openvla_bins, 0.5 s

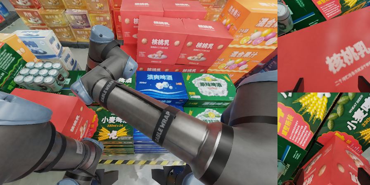R -252 -32 590, -42 52 74, 50 81 -29, 88. L -612 66 488, 34 26 91, 83 38 -41, 87. Camera 1671, 2 -56 -83

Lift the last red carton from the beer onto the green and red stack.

91 153 126 120 118 120 255 71 174 122 132 142 169 255
